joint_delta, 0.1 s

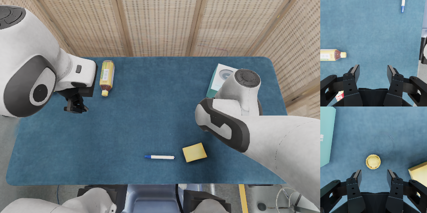R joints -5 -2 7 -151 0 149 49, 425 -236 125, 0 -1 -100, -100 2 0, 47. L joints -9 -35 8 -146 5 110 37, 361 250 340, 0 0 -100, -100 -6 0, 51. Camera 162 -13 867, 35 3 -93, 9 -100 1

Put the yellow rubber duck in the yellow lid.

R496507502501504508495499
